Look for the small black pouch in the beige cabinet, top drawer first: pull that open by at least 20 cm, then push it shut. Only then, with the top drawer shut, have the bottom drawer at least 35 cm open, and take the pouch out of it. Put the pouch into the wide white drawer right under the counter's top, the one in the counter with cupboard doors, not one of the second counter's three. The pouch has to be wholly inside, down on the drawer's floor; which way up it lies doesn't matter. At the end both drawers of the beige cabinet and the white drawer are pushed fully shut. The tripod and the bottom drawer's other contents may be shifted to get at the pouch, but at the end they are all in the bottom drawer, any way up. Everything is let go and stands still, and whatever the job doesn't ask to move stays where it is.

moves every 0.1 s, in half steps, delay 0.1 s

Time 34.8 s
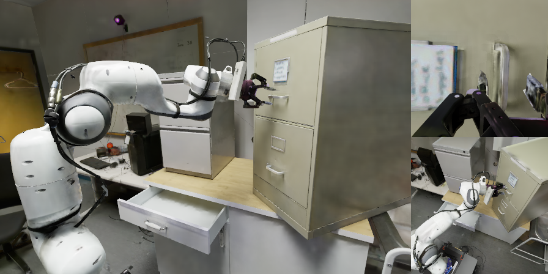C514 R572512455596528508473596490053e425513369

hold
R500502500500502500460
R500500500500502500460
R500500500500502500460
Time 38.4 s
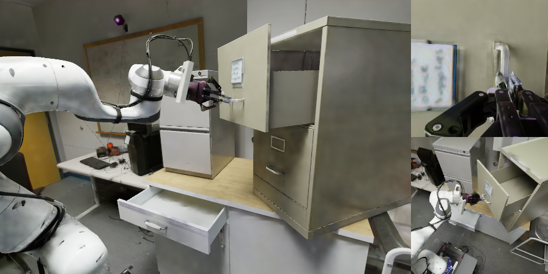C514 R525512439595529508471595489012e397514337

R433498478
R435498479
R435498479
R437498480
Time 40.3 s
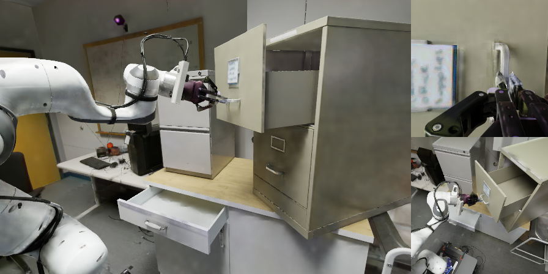C514 R524512438595530508471595490012e396515336

R630496547
R628496546
R628496546
R626496545
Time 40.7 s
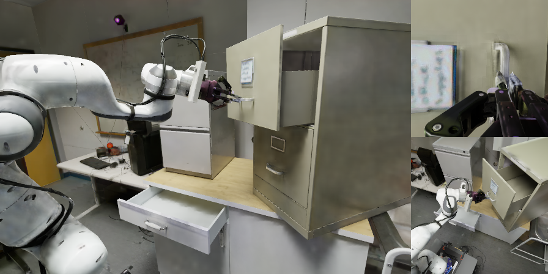C514 R539512444595530508470595490012e405512346

R622496544
R622496544
R624498545
R622498544
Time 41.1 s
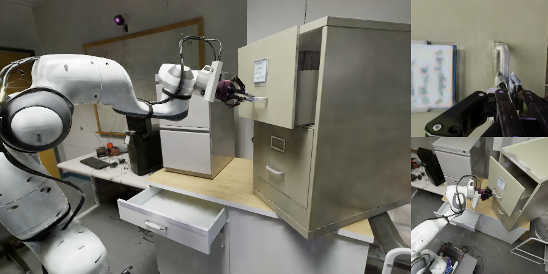C514 R551512448595530508471595490012e412511355

R615498541
R606498537
R591498531
R576498526
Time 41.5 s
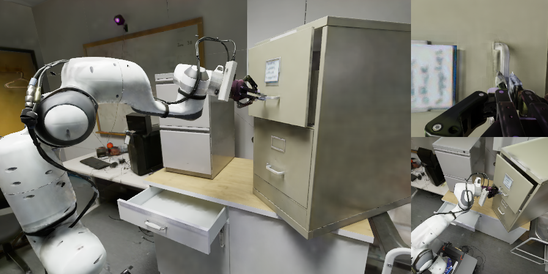C514 R564512453595529507471595491012e419512363

R560498522
R549498517
R544498515
R540498514
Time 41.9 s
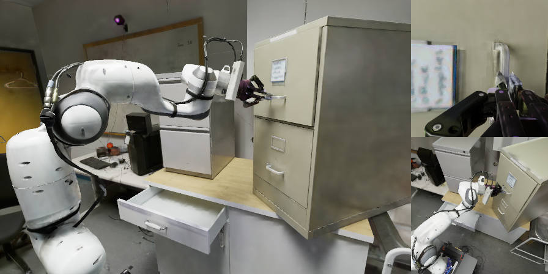C514 R570512455595529507471595490012e424513368

R538498513
R536498512
R536498512
R536498512
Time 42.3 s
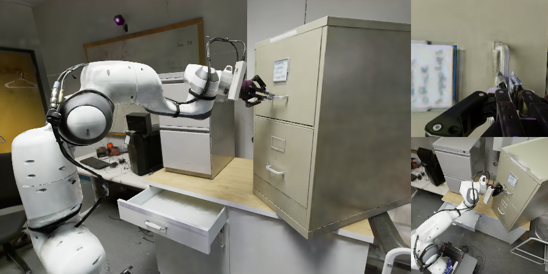C514 R572512455595529507471595490012e425513370

R536498512
R540498514
R544498515
R549498517
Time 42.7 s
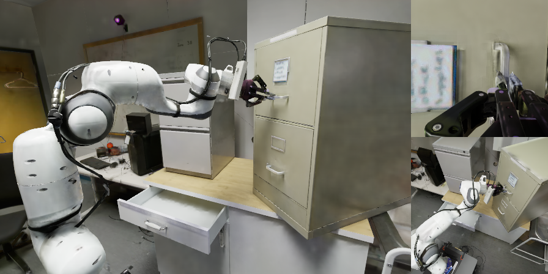C514 R572513456595530507471595490012e426514370

R540498514
R534498511
R529498509
R523498507
R517498505
R511498504
R506498502
R506498502
R506498502
R506498502
R506498502
R506498502
R506498502
R506498502
R506498502
R481490499500498496535
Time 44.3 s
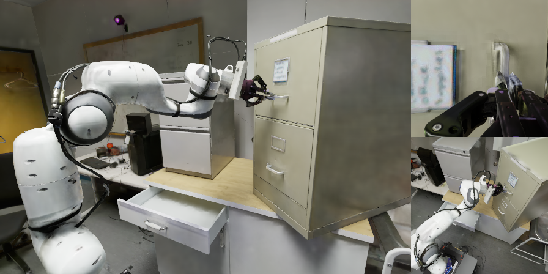C514 R572513456595530507470595490012e425513370

R456484498500498496535
R429480496500498496534
R403482490500500496525
R403522485498504499516
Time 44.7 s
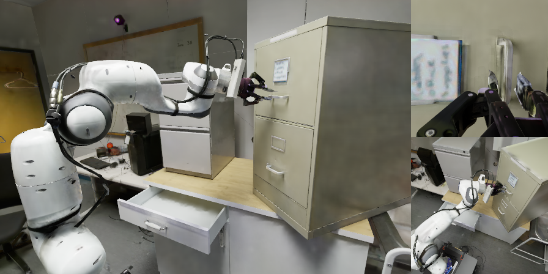C514 R568509457595529508472595490039e424513369

R412558483497506501507
R430582481497506503500
R446598483497506503500
R457604483497508503500
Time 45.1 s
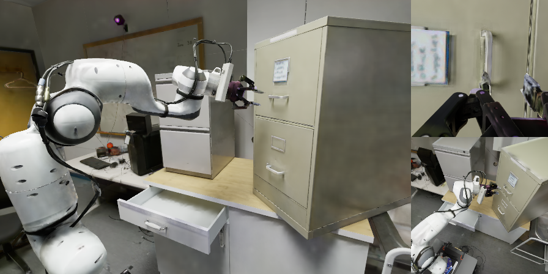C514 R559516457595530506470595489047e419512365

R461604485497508503500
R465576486497506501500
R465574486496506499500
R467576487496506499500
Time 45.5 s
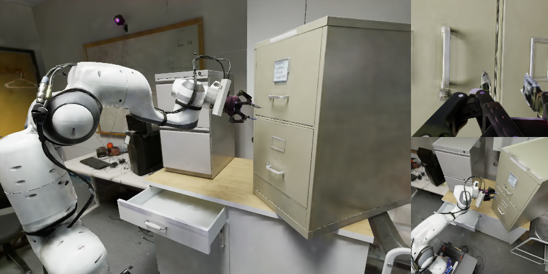C514 R557531457594534503467594488047e419512365

R464588488496508499500
R468570489498506499500
R469572492498506499500
R472576493498506499500
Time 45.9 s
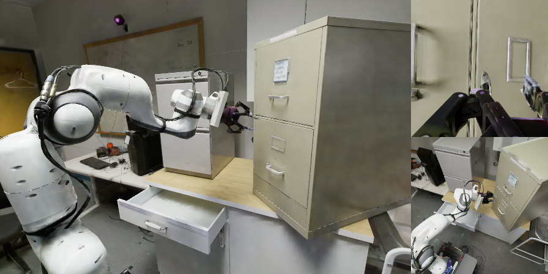C514 R554542457593535500465593488047e419512365

R472588495496506499500
R476572495497506497500
R475574497497506497500
R475576497497506497500
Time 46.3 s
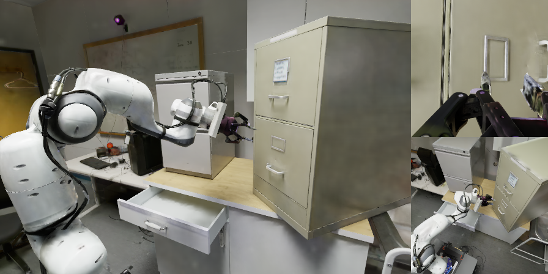C514 R553554457593537497463592487047e419512367

R473586498496506499500
R475568497
R475570497497504497500
R477574498497506497500
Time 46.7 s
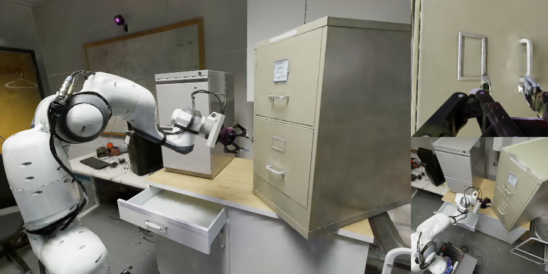C514 R551564458592539494461591486047e420512369

R475586497497506497500
R477568498497504497500
R494568498497504497500
R511568494
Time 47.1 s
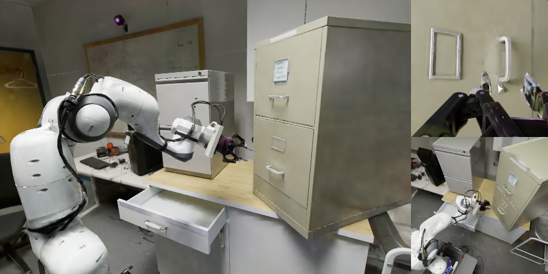C514 R549576458591540491459590486047e422513373

R518564492497504497500
R543558489
R563546488
R561526492
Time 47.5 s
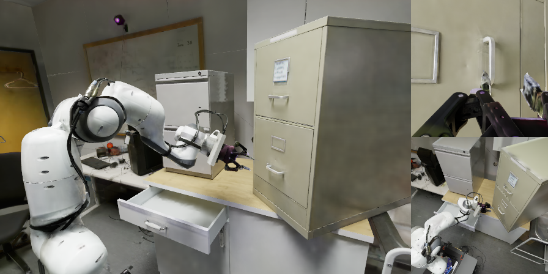C514 R552586457591541488458589485047e426515377

R565520498504498495500
R559514504504496495500
R554512506504494495500
R544510509504494495500
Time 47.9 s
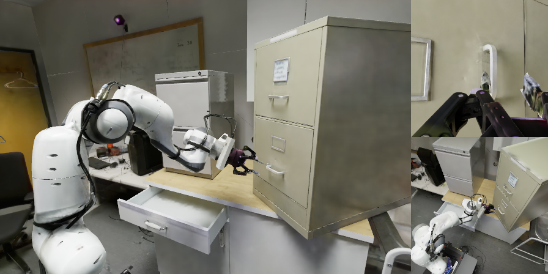C514 R562589454591540486458590485047e431517381

R538510508503494497500
R531508508503494497500
R527506508503494497500
R525504508501494496500
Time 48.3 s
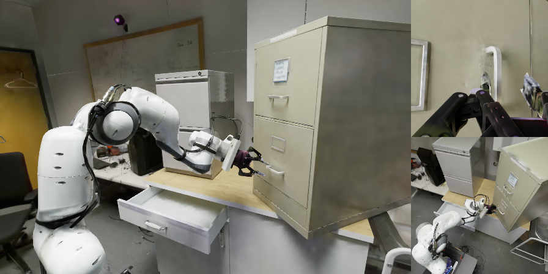C514 R567591454591540487458590486047e433519382

R523504507501496496500
R521504506501494496500
R521504506501494496500
R517504507501494496500
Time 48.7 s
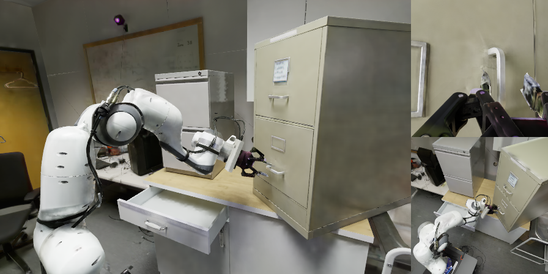C514 R570591454591540486459590486047e435520384

R510502506503494497500
R505500509503494497500
R503500508503494497500
R502498507503494497500
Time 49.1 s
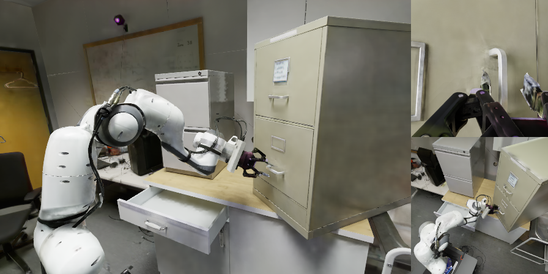C514 R571592454591540487459590486047e436520384

R502500507501494496500
R500500504
hold
R498504499
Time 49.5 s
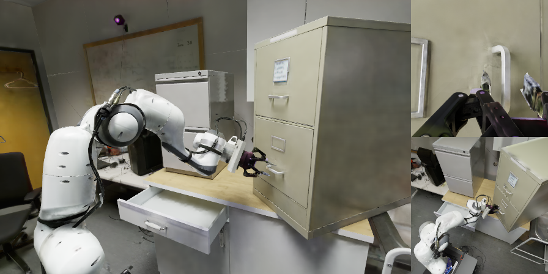C514 R572591455592538489460591485047e436520384

R497502497
R495502496
R495502496
R495502496
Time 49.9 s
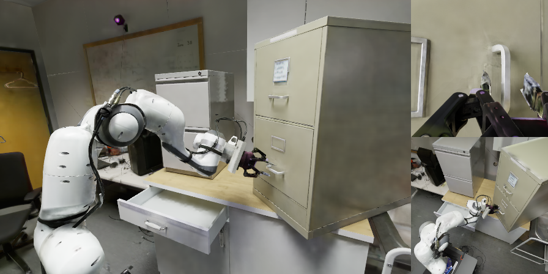C514 R572592455592538489461591485047e436520384

R497500497
R496498499
R496496499
R496496499
R496496499
R496496499
R496496499
hold
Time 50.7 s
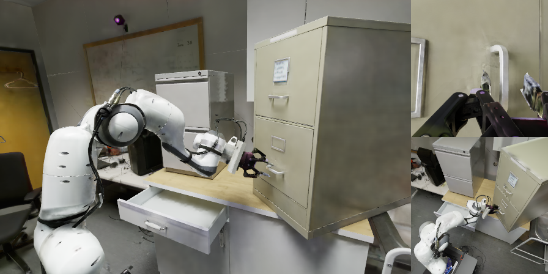C514 R572592455592538489461591485047e436520384

hold
hold
hold
hold
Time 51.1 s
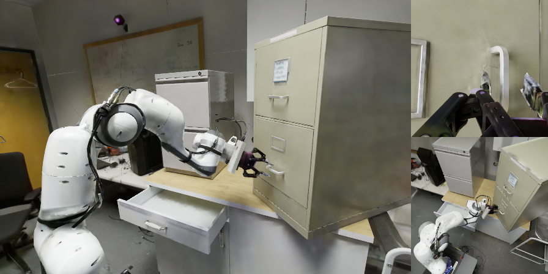C514 R571592455592538489461591485047e436520384

hold
R499500502500500500460
R499500502500500500460
R500500500500500500460
R502500501500502500466
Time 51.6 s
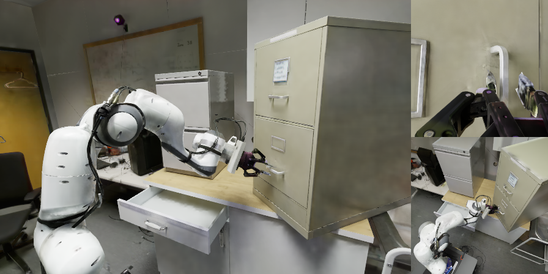C514 R571592455592538489461591485030e436520384

R502500501500502500476
R502500501500502500485
R500502500500502500489
R500502500500502500488
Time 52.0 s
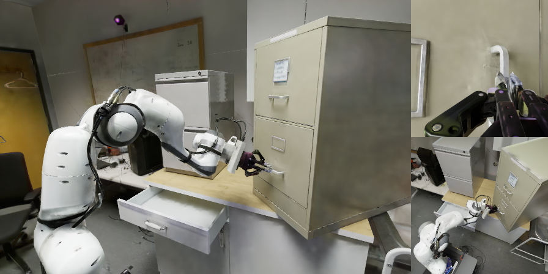C514 R571592455592538489461591485012e435520383

R500502500500502500488
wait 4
R474502490
R447502481
R419502470
R392502462
R379502457
R366502454
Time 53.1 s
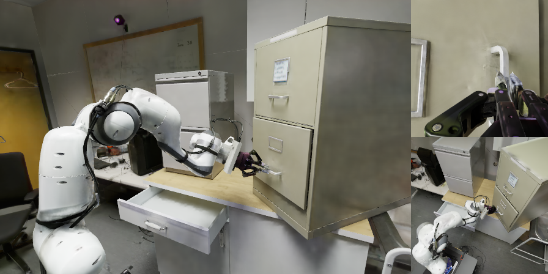C514 R567591453592538488461591486012e433518382

R362502452
R362502452
R364502453
R364502453
